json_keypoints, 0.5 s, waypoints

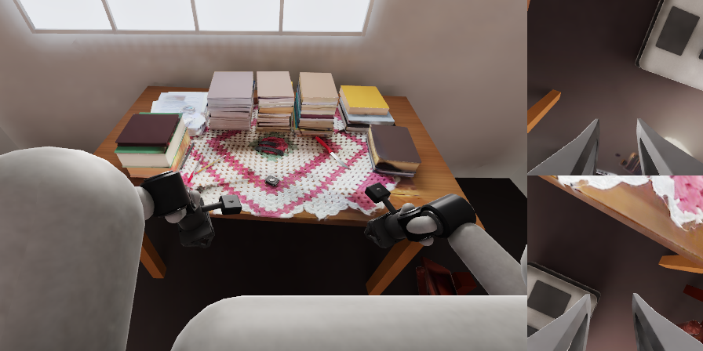R 432 -234 73, 40 18 -90, 43 -90 0, 34. L 389 201 112, 4 -13 -99, -94 -34 1, 30. Base. Camera 61 61 672, 69 0 -72, 0 -100 0
{"right": {"points": [384.5, -255.6, 181.2, 420.5, -209.1, 73.2, 443.4, -257.9, 73.3]}, "left": {"points": [384.4, 217.3, 230.4, 365.7, 192.6, 111.8, 413.0, 209.9, 111.4]}, "base": [0.0, 0.0, 0.000]}

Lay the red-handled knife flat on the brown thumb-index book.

{"right": {"points": [384.4, -255.5, 181.2, 420.4, -209.0, 73.2, 443.4, -257.7, 73.2]}, "left": {"points": [384.4, 217.2, 230.4, 366.0, 192.6, 111.7, 412.8, 209.7, 111.4]}, "base": [25.0, 1.2, 0.000]}
